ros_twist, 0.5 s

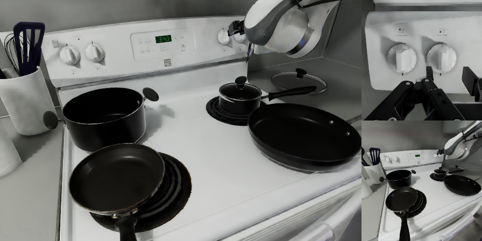R 813 -3 240, 90 -9 -42, 10 99 1, 45. Camera 182 568 398, 75 -40 -53, -49 -87 -2

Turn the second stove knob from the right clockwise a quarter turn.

twist: {linear: {x: 0.050, y: -0.003, z: -0.021}, angular: {x: 0.00, y: 0.00, z: 0.00}}
gripper: {position: 0.046}
